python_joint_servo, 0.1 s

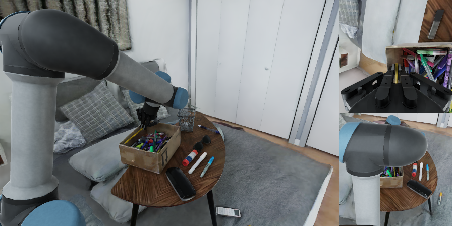R joints -178 -69 105 -121 -64 -9, 543 260 106, -9 43 -90, 14 -89 -44, 7. Camera -48 -365 599, 71 55 -45, 59 -81 -6
arm.servo_j([-3.108, -1.209, 1.827, -2.108, -1.120, -0.150])
arm.gripper.move(0.007)

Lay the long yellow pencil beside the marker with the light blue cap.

arm.servo_j([-3.110, -1.214, 1.824, -2.106, -1.120, -0.150])
arm.gripper.move(0.000)
